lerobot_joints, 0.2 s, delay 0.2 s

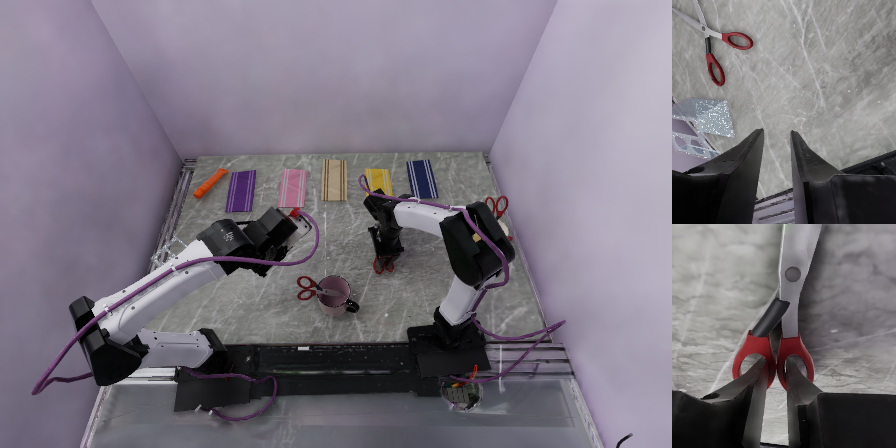R joints 25 96 55 -44 -1 22, 233 -178 22, 9 6 -99, 6 -100 -5, 15. L joints -55 72 71 -67 -24 3, 192 149 202, 53 -6 -85, -69 -61 -39, 22. Camera -203 -2 923, 55 -4 -84, -11 -99 -2
{"right_j1.pos": 25.0, "right_j2.pos": 96.4, "right_j3.pos": 55.4, "right_j4.pos": -43.6, "right_j5.pos": -0.5, "right_j6.pos": 21.6, "right_grip.pos": 17, "left_j1.pos": -55.1, "left_j2.pos": 71.7, "left_j3.pos": 70.6, "left_j4.pos": -67.1, "left_j5.pos": -23.7, "left_j6.pos": 2.7, "left_grip.pos": 25}

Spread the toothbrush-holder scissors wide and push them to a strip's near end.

{"right_j1.pos": 24.4, "right_j2.pos": 97.1, "right_j3.pos": 55.1, "right_j4.pos": -43.0, "right_j5.pos": 2.2, "right_j6.pos": 22.2, "right_grip.pos": 3, "left_j1.pos": -55.1, "left_j2.pos": 71.7, "left_j3.pos": 70.6, "left_j4.pos": -67.1, "left_j5.pos": -23.7, "left_j6.pos": 2.7, "left_grip.pos": 25}
